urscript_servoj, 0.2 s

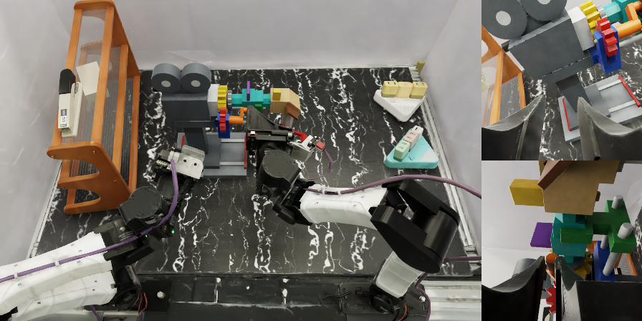R joints 56 95 49 55 57 87, 352 0 268, 100 -1 9, 9 7 -99, 11. L joints -59 44 29 21 -48 26, 249 151 272, 98 -19 6, -16 -92 -37, 32. Camera -172 -4 921, 52 4 -85, 2 -100 -4
servoj([0.9781, 1.6593, 0.8504, 0.9653, 0.9863, 1.5165]) # right
rq_move(222) # right
servoj([-1.0244, 0.7601, 0.5010, 0.3601, -0.8404, 0.4511]) # left
rq_move(162) # left

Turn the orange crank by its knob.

servoj([0.9707, 1.6509, 0.8640, 0.8939, 0.9798, 1.5391]) # right
rq_move(255) # right
